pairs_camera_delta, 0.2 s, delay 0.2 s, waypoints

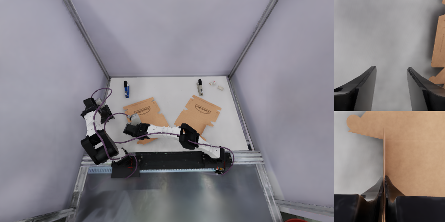R -199 150 953, -30 -11 95, 89 -38 23, 2. L -404 55 932, -6 3 100, 88 -48 6, 44. Camera 951, 0 -49 -87

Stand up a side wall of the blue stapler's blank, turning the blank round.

R: position x=-1 y=-3 z=-3 rotation rx=-0.1 ry=-0.5 rz=+0.1 grip=-2 | L: position x=-1 y=-1 z=+0 rotation rx=+0.1 ry=-0.3 rz=+0.1 grip=+1
